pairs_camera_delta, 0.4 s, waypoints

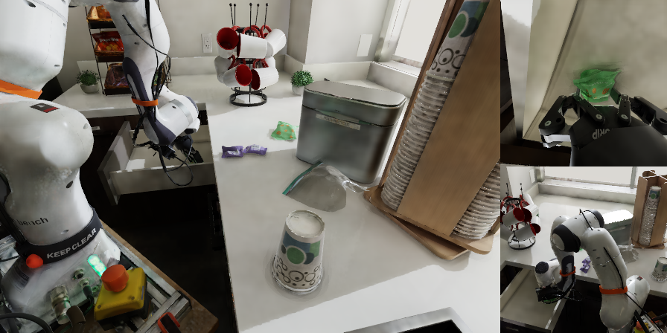R -221 -7 1017, 27 70 67, -65 -38 66, 73. Camera 407, 0 -83 -55

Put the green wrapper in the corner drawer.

position x=-2 y=+1 z=-2 rotation rx=-0.2 ry=+0.0 rz=+0.4
